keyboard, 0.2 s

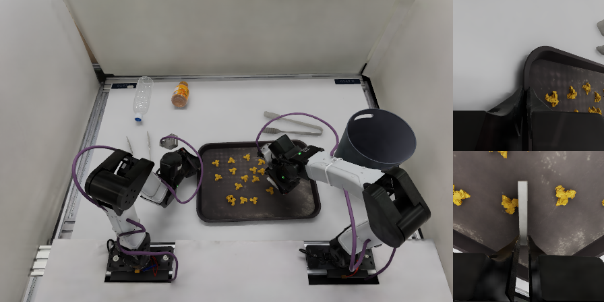R 166 900 394, -20 96 21, 76 1 65, 8. L -123 924 523, 29 41 86, 79 -62 3, 7. Camera 945, -2 86 52, 100 2 0

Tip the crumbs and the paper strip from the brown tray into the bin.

R> d3 w10 e8 x8 L> x7
